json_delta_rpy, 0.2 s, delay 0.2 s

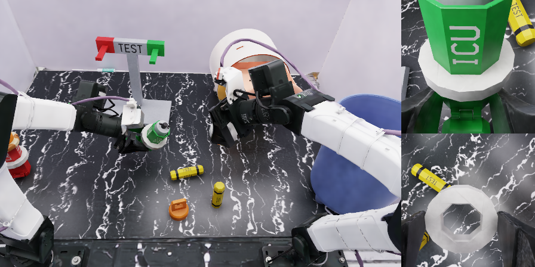R 264 -109 185, 51 59 -62, 77 -64 2, 72. L 304 95 90, 11 -90 -41, -96 1 -29, 46. Camera -254 -10 708, 69 -6 -72, -2 -100 6

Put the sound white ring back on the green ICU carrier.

{"right": {"position": {"x": -0.9, "y": 34.3, "z": 5.3}, "rotation": {"roll": 0.6, "pitch": -5.2, "yaw": 11.3}, "grip": 0.35}, "left": {"grip": 0.40}}
